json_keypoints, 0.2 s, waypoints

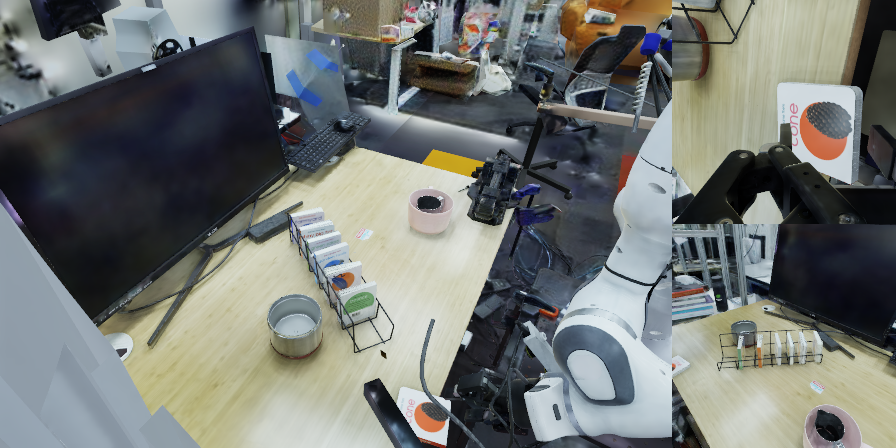R 218 280 60, 72 5 -69, -68 -16 -72, 56. Camera 189 731 798, 42 -65 -63, -84 -55 0
{"arm": {"points": [131.4, 274.8, 142.9, 244.0, 286.4, 87.7, 192.4, 274.4, 32.7]}}

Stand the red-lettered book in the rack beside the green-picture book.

{"arm": {"points": [118.1, 275.3, 118.0, 236.6, 296.0, 81.0, 194.5, 287.3, 18.7]}}
